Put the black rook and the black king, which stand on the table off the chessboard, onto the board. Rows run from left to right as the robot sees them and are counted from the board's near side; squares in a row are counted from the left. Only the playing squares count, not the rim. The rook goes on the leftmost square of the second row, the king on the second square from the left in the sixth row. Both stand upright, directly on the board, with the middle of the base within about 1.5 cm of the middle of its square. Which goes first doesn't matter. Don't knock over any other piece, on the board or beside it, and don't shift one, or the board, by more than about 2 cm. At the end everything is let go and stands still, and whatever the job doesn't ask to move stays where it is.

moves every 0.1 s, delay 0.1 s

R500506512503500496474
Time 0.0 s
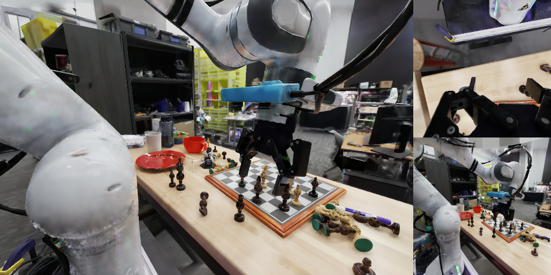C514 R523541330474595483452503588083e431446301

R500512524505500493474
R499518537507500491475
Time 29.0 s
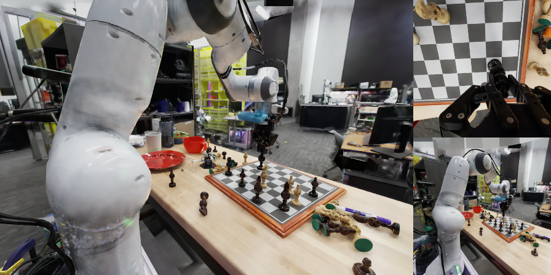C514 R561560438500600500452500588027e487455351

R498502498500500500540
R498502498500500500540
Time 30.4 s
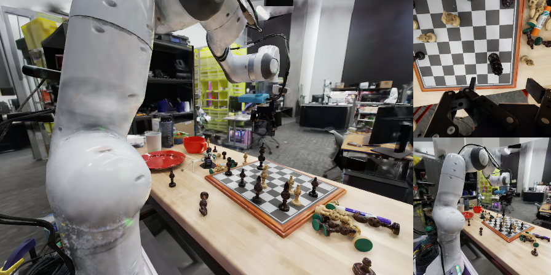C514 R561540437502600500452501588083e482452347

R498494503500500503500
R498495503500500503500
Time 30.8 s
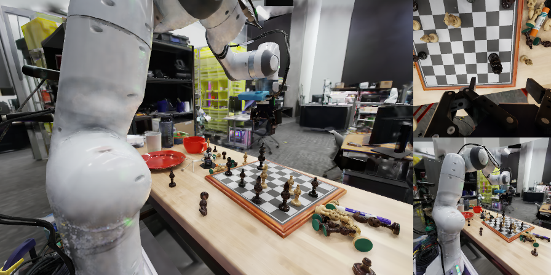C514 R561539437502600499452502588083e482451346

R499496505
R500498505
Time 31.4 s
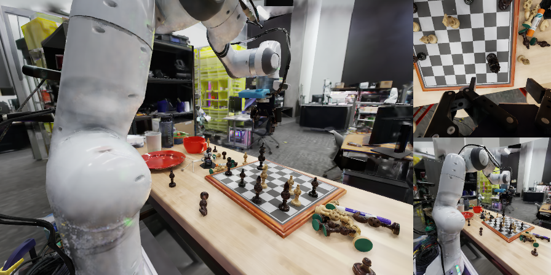C514 R561538438500600500453500588083e483452347

hold
hold
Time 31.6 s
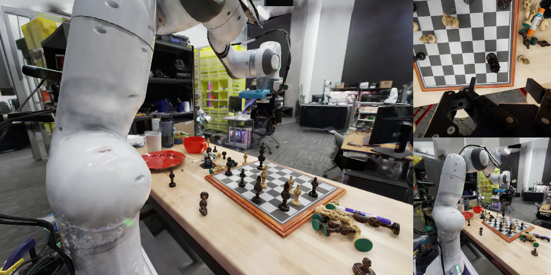C514 R561538438500600500453500588083e483452347

hold
hold
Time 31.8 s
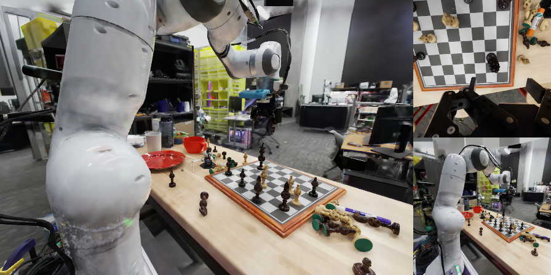C514 R561538438500600500453500588083e483452347

hold
hold
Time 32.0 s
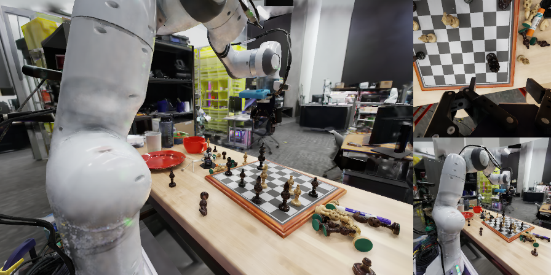C514 R561538438500600500452500588083e483452347

hold
hold
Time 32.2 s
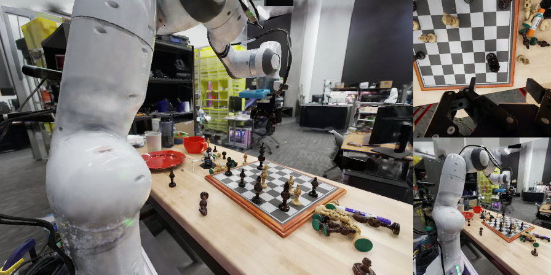C514 R561538438500600500452500588083e483452347

hold
hold
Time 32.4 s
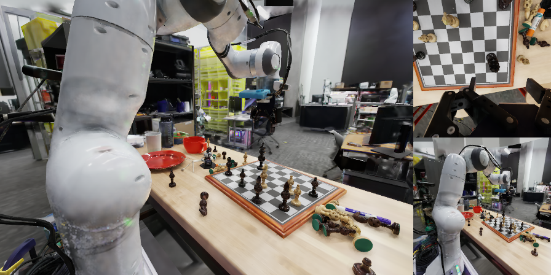C514 R561538438500600500452500588083e483452347

hold
hold
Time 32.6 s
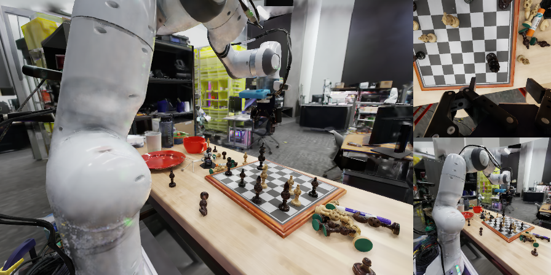C514 R561538438500600500452500588083e483452347

hold
hold
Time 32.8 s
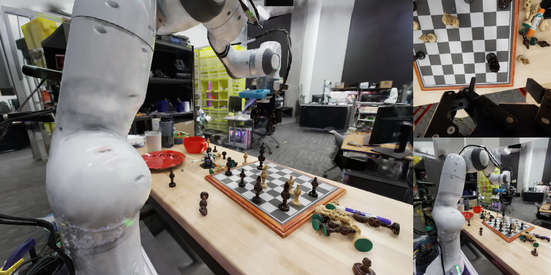C514 R561538438500600500452500588083e483452347

hold
hold
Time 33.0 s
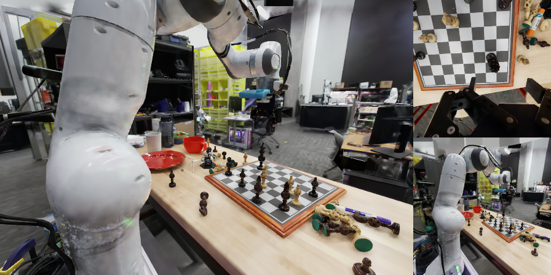C514 R561538438500600500452500588083e483452347

hold
hold
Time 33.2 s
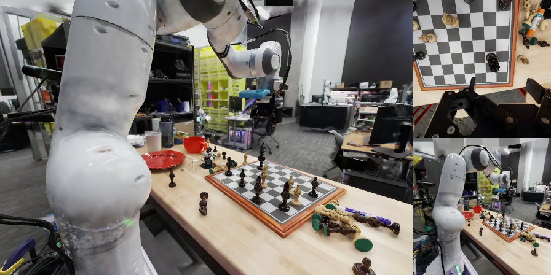C514 R561538438500600500452500588083e483452347

done
